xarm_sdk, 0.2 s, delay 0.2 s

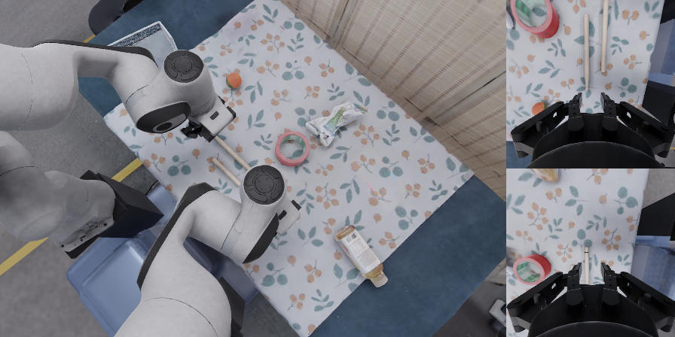R 342 -118 143, 0 0 -100, -100 -2 0, 38. L 394 139 141, 0 0 -100, -100 -2 0, 38. Camera 261 -172 1014, 15 15 -98, 71 -71 0
right.set_servo_cartesian([341.5, -117.5, 142.7, -179.9, 0.2, -89.0])
right.set_gripper_position(381)
left.set_servo_cartesian([393.8, 139.2, 141.2, -179.8, 0.3, -89.1])
left.set_gripper_position(379)

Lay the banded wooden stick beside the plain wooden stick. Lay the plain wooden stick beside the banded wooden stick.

finish()
